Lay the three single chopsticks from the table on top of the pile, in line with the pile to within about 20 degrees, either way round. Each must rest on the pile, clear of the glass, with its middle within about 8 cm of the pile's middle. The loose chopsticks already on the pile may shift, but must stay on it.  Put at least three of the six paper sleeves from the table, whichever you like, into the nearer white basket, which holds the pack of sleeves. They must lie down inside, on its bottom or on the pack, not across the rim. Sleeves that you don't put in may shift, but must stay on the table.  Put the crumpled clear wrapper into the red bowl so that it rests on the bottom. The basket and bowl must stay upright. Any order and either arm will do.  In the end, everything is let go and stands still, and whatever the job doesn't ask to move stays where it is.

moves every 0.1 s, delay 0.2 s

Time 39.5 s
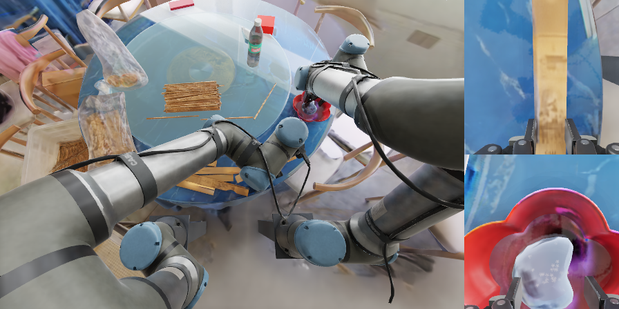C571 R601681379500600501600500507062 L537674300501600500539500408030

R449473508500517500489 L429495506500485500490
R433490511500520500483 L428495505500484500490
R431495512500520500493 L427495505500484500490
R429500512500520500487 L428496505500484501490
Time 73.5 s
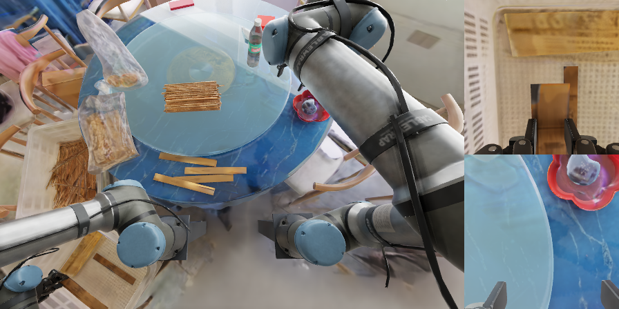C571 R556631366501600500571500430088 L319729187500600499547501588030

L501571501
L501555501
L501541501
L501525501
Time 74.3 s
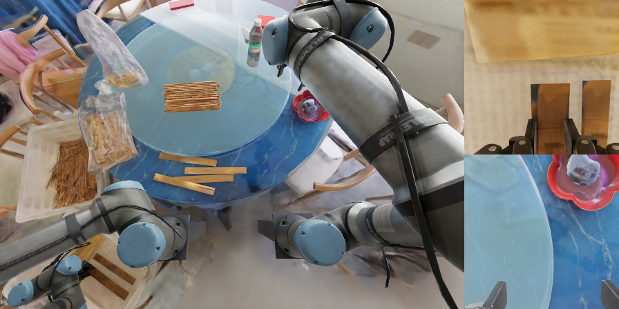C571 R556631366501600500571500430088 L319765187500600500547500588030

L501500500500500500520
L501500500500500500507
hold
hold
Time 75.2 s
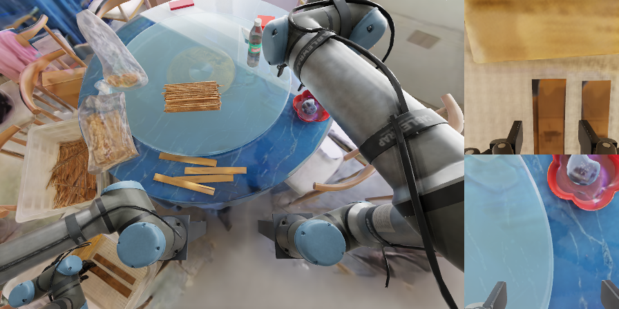C571 R556631366501600500571500430088 L319764188500600500547500588056

L499428499
L499428499
L500427500
L500427500
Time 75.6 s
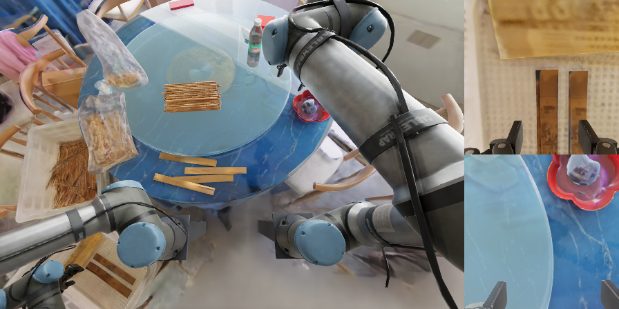C571 R556631366501600500571500430088 L319741188500600500547500588056

L504429508
L507431516500502500500
L515442534500511500500
L521452546500520501500
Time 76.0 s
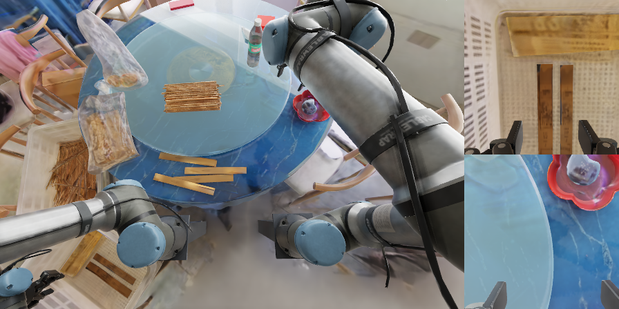C571 R556631366501600500571500430088 L320715189500600500547500588056

L527465557500525501500
L528469559500525500500
L529472561500525500500
L530472560500525500500
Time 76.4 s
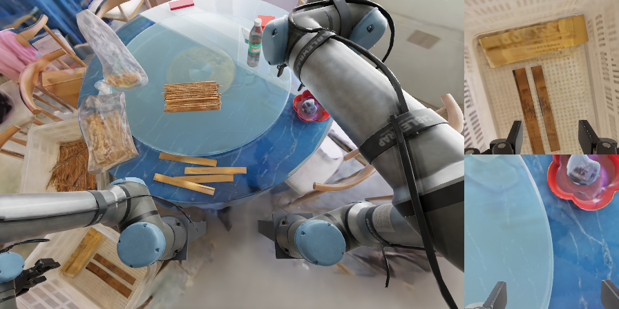C571 R556631366501600500571500430088 L328698206500600500567500575056

L532473560500525500495
L532474560500525500495
L533475560500525500494
L533476560500524501500
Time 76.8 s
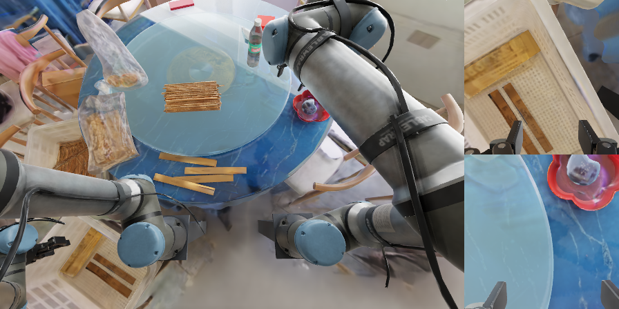C571 R556631366501600500571500430088 L339688228500600500587500550054

L535478560500524500500
L537479560500525500500
L539480558500525500500
L540481557500525500500
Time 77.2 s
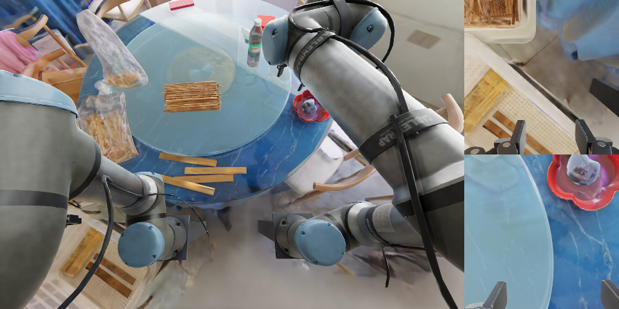C571 R556631366501600500571500430088 L352679250500600500598500521050

L545484554500525500500
L550486551500525500500
L555489542500524501500
L557491537500523500500
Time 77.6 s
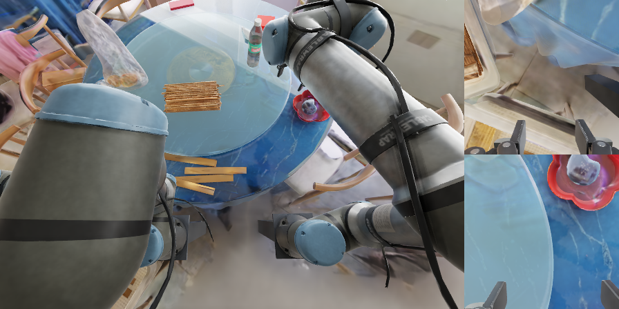C571 R556631366501600500571500430088 L368673271500600500599500489050

L552495527500528500495
L546496521500533500495
L542498515500538500494
L543498514500539500500
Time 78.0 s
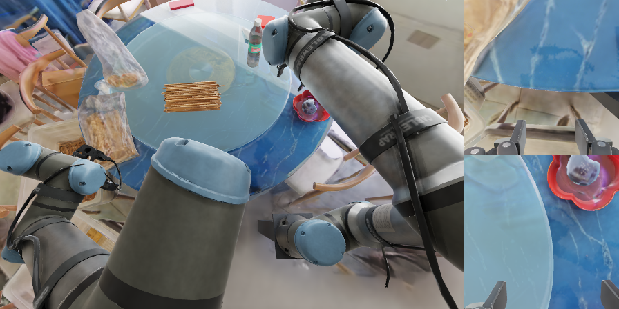C571 R556631366501600500571500430088 L387670283500600500590500456048

L544500512500540500500
L544500510500540500500
L545501508500540500500
L545501507500540500500
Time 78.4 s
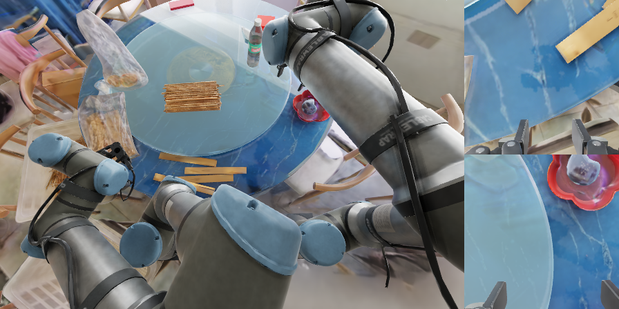C571 R556631366501600500571500430088 L403669288500600500558500419044

L545502506500539500500
L545502505500539500500
L543510504500536500500
L540518503500533499500
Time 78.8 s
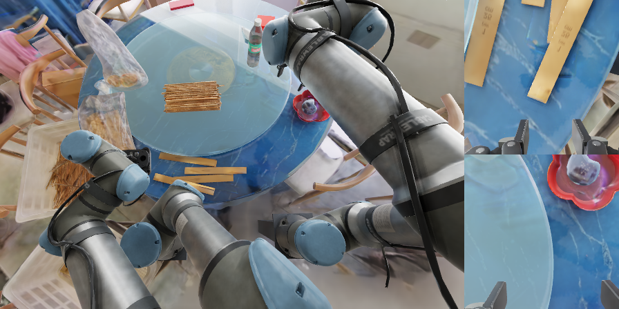C571 R556631366501600500571500430088 L420670290500600500511500401044

L527527502500520499500
L516530501500508500500
L506521500
L503509500
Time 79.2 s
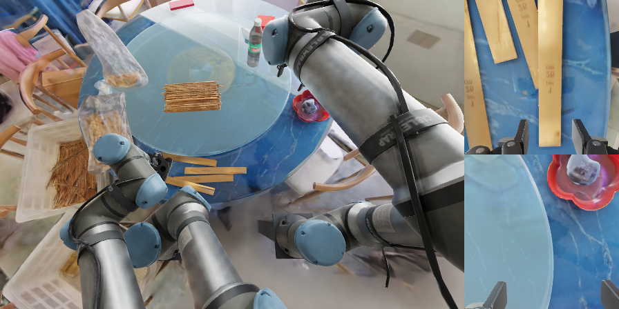C571 R556631366501600500571500430088 L432677291500600500476500403044

hold
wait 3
L500513498
L499525496500501500500
L499528496
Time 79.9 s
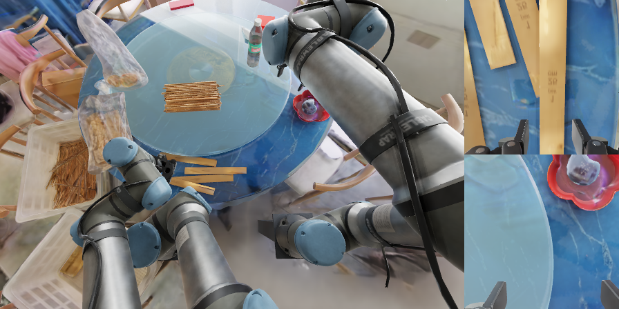C571 R556631366501600500571499430088 L433681291500600500476500403044

L499521498
L500511500
L501505500
hold
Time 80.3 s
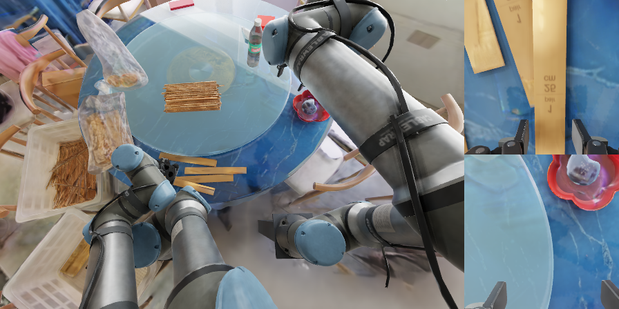C571 R556631366501600500571499430088 L433689290500600500475500403044

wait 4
L499501500
hold
hold
L500501500
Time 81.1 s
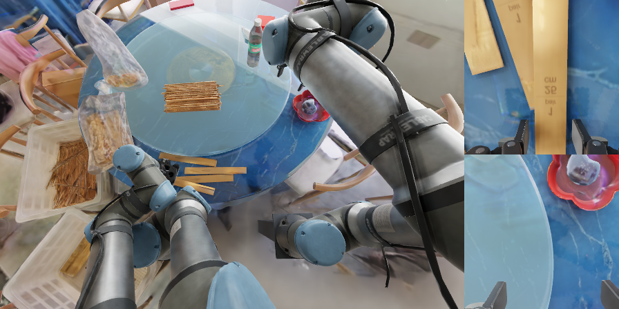C571 R556631366501600500571499430088 L433690291500600500475500403044

hold
hold
L500501500
hold
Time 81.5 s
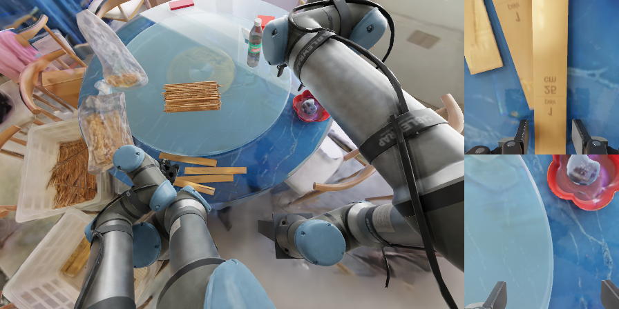C571 R556631366501600500571499430088 L433690291500600500475500403044

L500501500
L500501500
hold
L500502500
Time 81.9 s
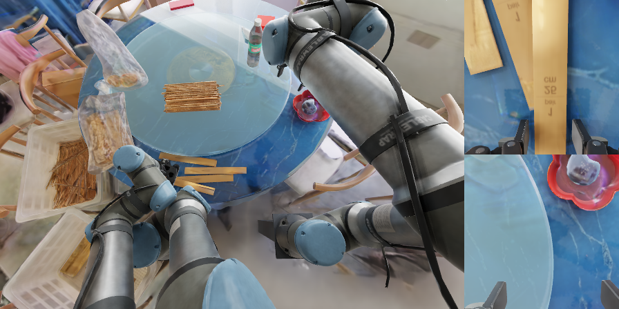C571 R556631366501600500571499430088 L433690291500600500475500403044

hold
hold
L500501500
hold
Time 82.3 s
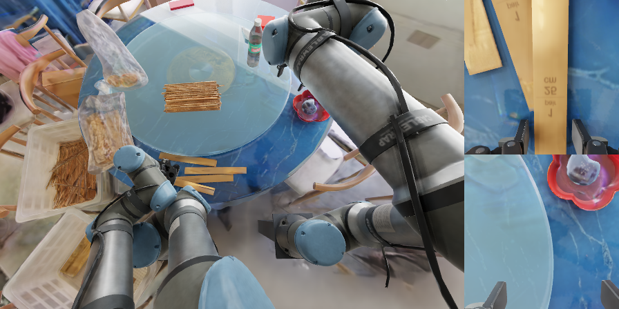C571 R556631366501600500571499430088 L433691291500600500475500403044

hold
L500500500
L500500500
hold
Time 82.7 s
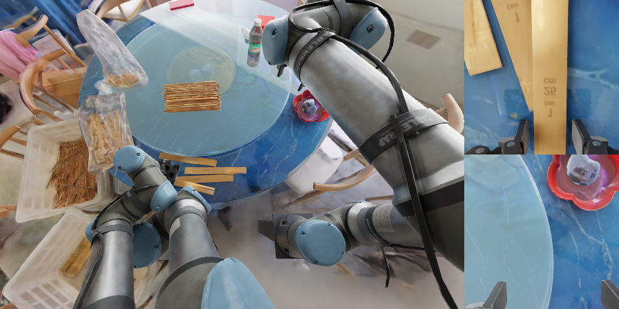C571 R556631366501600500571499430088 L433691290500600500475500403045

hold
hold
hold
hold
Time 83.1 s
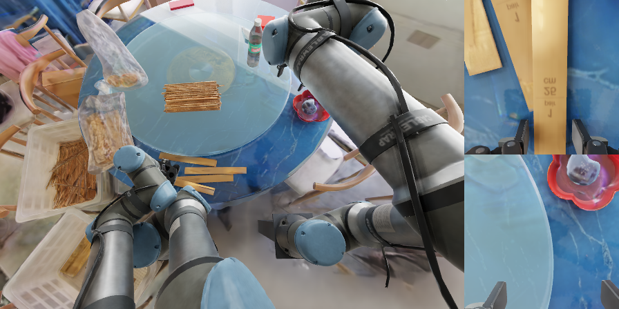C571 R556631366501600500571500430088 L433691290500600500475500403045

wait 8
L500499500
L500499500500500500495
L500499500500500500495
L500500500500500500495
hold
hold
hold
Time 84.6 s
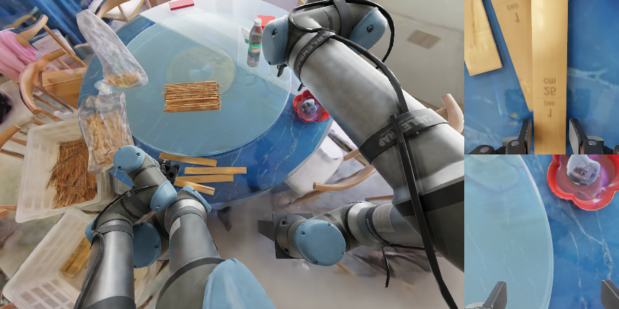C571 R556631366501600500571500430088 L433691290500600500475500403039

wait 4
L500500500500500500494
L500500500500500500494
L500500500500500500494
hold
hold
hold
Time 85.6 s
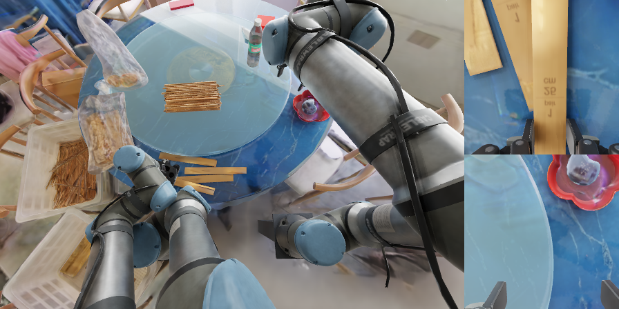C571 R556631366501600500571500430088 L433691290500600500475500403033

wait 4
L500500500500500500467
L500500500500500500467
L500500500500500500467
L500500500500500500470
L500500500500500500470
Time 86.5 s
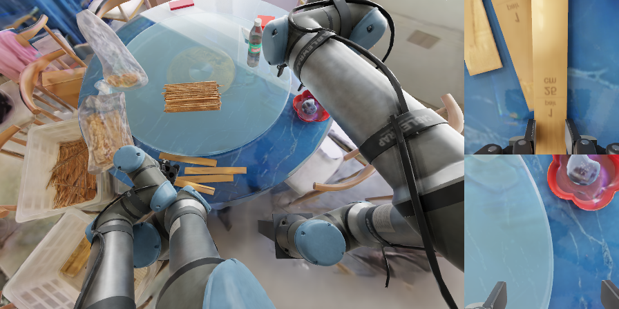C571 R556631366501600500571500430088 L433691290500600500475500403030

L500500500500500500470
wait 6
L500493500
L500487500
L499472501
L500463501
L500461501
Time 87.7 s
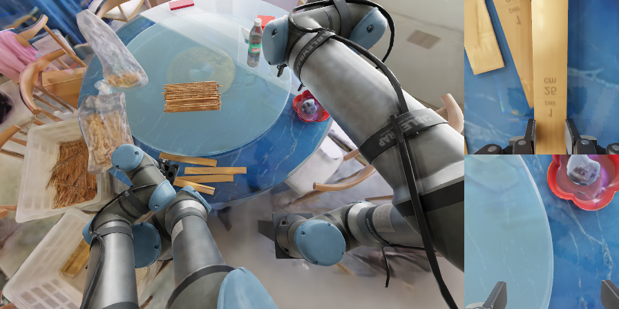C571 R556631366501600500571500430088 L433687290500600500475500403030

L500468500
L499482500
L499492500
hold
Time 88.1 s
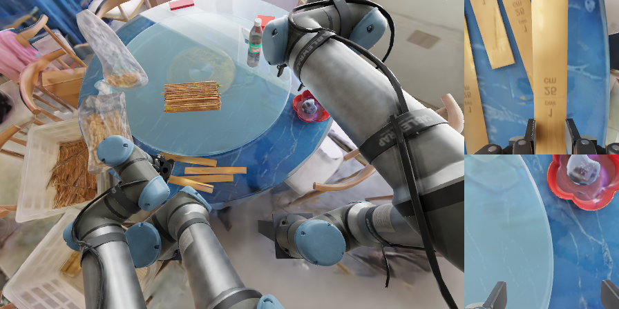C571 R556631366501600500571500430088 L433675290500600500475500403030

hold
L488497500500495500490
L476494499500490500490
L454490496500481500490
L442488494500475500490
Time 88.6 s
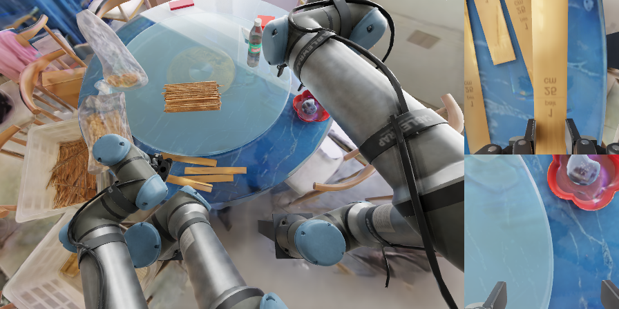C571 R556631366501600500571500430088 L431673290500600500478500402030

L432487491500471500490
L431487490500470500490
L431489485500470500490
L431491482500470500490
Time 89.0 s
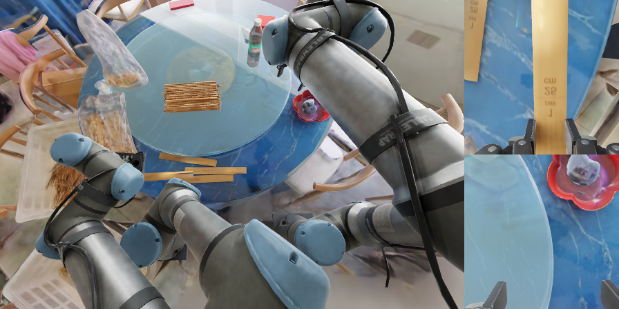C571 R556631366501600500571500430088 L409669288500600500510500400030

L433495475500471500490
L434497472500471500490
L438501464500470499490
L441504460500470499490
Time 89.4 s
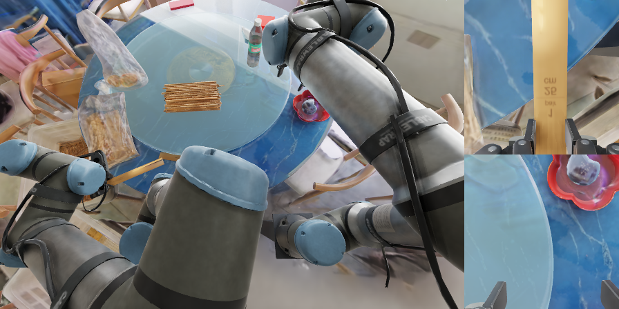C571 R556631366501600500571500430088 L384666281500600500546500411030

L449510451500470500490
L455514448500471500490
L466519441500470500490
L473523439500470500490
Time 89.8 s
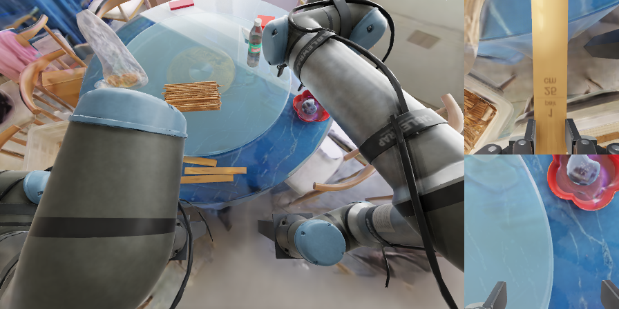C571 R556631366501600500571500430088 L363668266500600500576500435030

L485527437500470500490
L491529438500471500490
L499529443500467499490
L503528447500464500490
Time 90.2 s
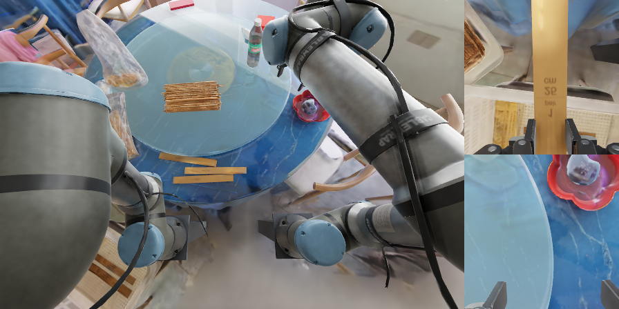C571 R556631366501600500571500430088 L354676243500600500595500468030

L509527451500461500490
L511527451500461500490
L514528452500461500490
L515528452500461500490
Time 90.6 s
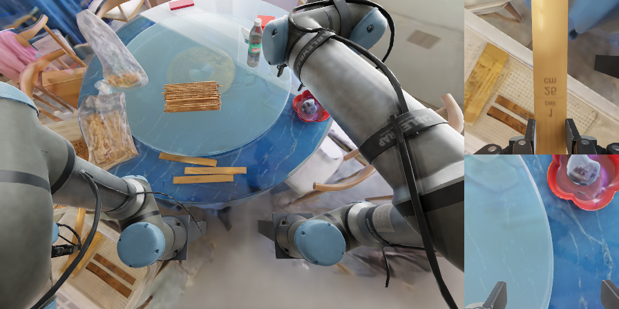C571 R556631366501600500571500430088 L355687223500600500599500514030

L518528454500461500490
L519528455501460500490
L519533458501461500490
L518536461501461500490
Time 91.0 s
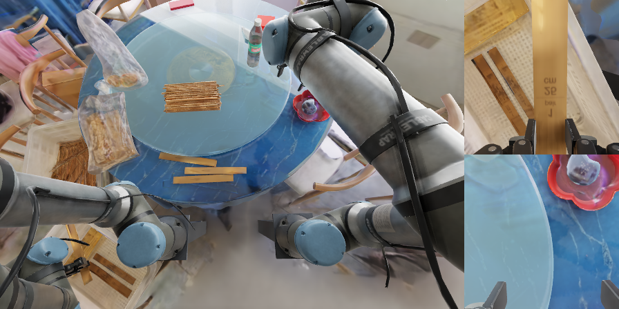C571 R556631366501600500571500430088 L360697206499600500580501560030

L515548470500474499490
L512557478500486499490
L507568490500497499490
L503571497
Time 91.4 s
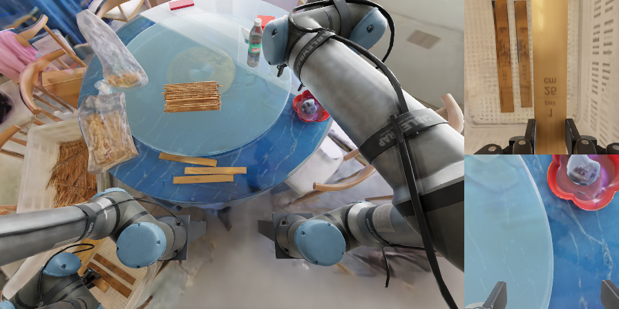C571 R556631366501600500571500430088 L366711192500600500548500588030

L501573501
L501572501
L501569501
L501567501
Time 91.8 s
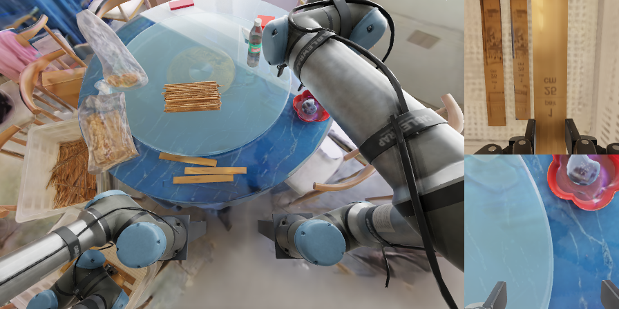C571 R556631366501600500571500430088 L367737190500600500547500589030

L501551501
L501537501
L500523500
L500521500
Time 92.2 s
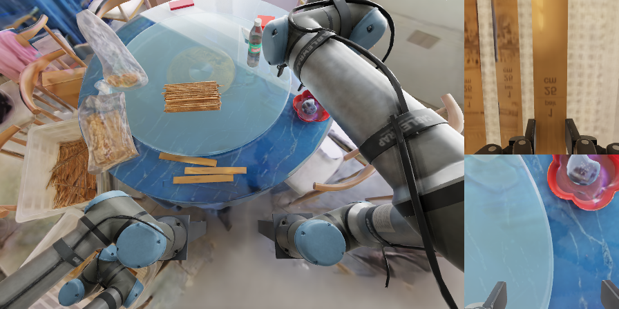C571 R556631366501600500571500430088 L367759190500600500547500589030

L500512500500500500526
L500505501500500500526
L500500501500500500526
L500500501500500500519
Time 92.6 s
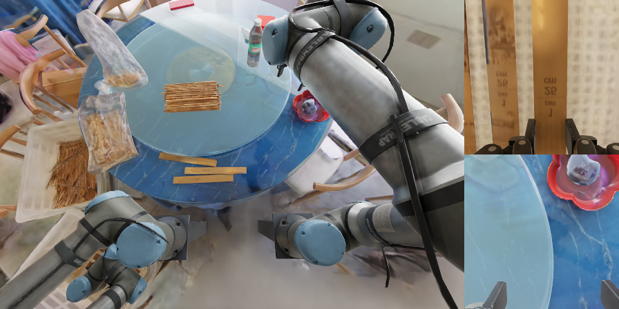C571 R556631366501600500571500430088 L367766190500600500547500589033

L501500500500500500507
L501500500
L501500501
hold
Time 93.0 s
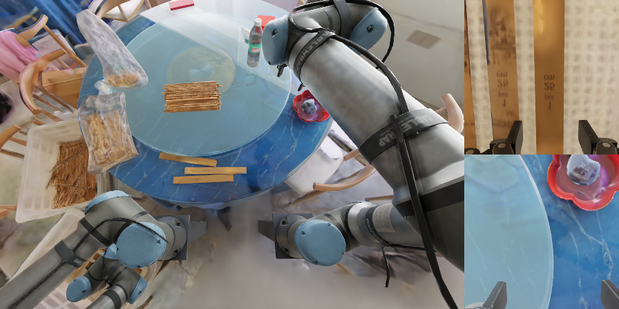C571 R556631366501600500571500430088 L367766190500600500547500589056

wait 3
L500489500
L500478500
L499457499500500500506
L499444499500500501506
L499434499500500501514
L499433499500500501508
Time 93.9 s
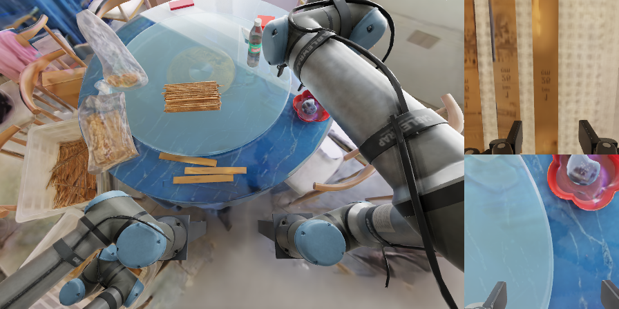C571 R556631366501600500571500430088 L368756191500600500547500589059

L499432498500500500515
L499432498499500500508
L499433498499500500514
L499435499499500500508
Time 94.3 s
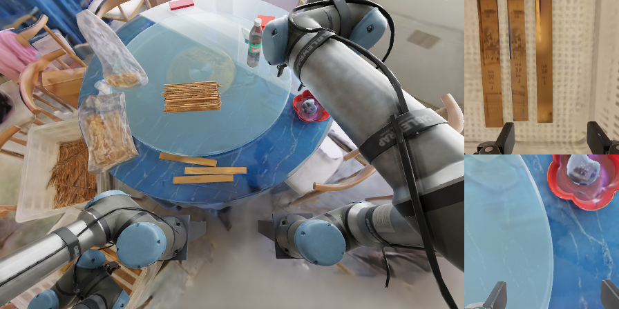C571 R556631366501600500571500430088 L368731191500600501547499588074

L499448499500500500510
L499461499
L499481499
L499491498
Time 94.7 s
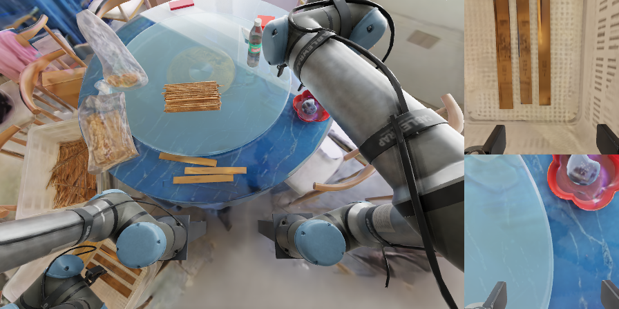C571 R556631366501600500571500430088 L368710191500600500547500588086

hold
hold
hold
hold
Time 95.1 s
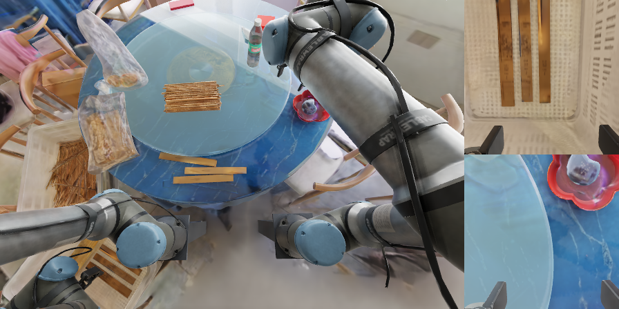C571 R556631366501600500571500430088 L367707191500600500547500588088

hold
hold
hold
hold
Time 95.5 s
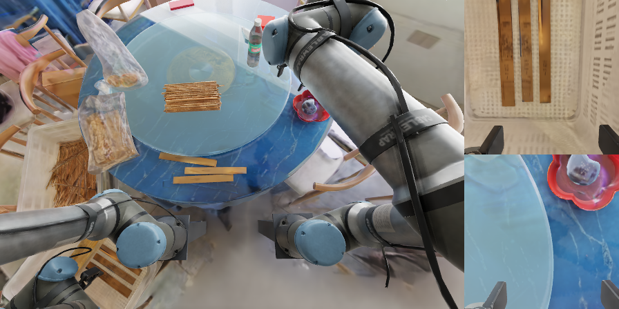C571 R556631366501600500571500430088 L367706190500600500547500588088

hold
hold
hold
hold
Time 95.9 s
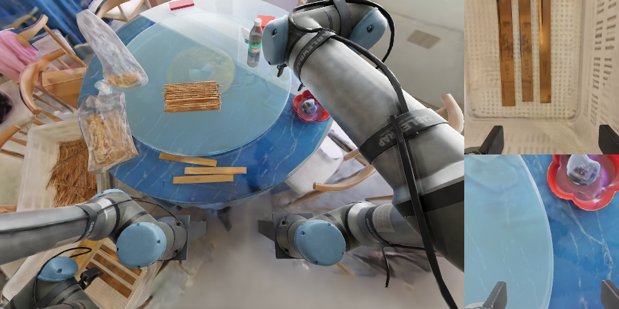C571 R556631366501600500571500430088 L367706190500600500547500588088

hold
hold
hold
hold
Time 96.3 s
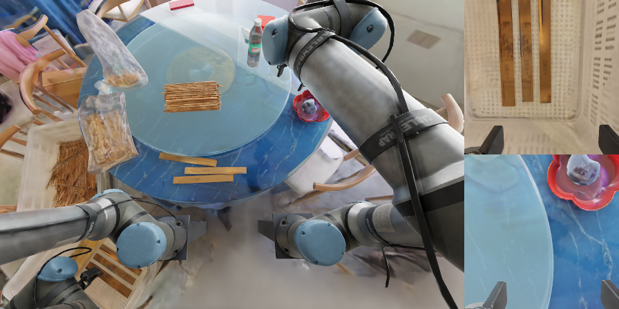C571 R556631366501600500571500430088 L367706190500600500547500588088

done
